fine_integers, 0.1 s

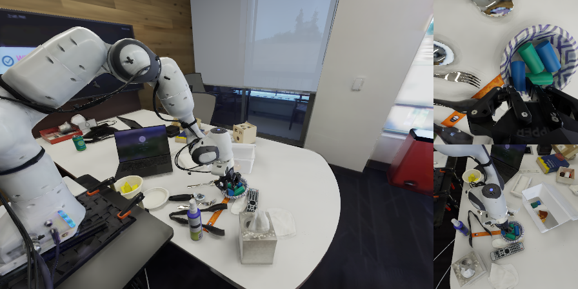R 542 -324 48, 13 -10 -99, 79 -60 16, 28. Camera -55 -627 654, 75 47 -46, 52 -85 -2
54221,-32415,4770,26837,13322,1049,2846

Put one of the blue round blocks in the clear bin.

54165,-32513,5165,26827,13313,1052,5
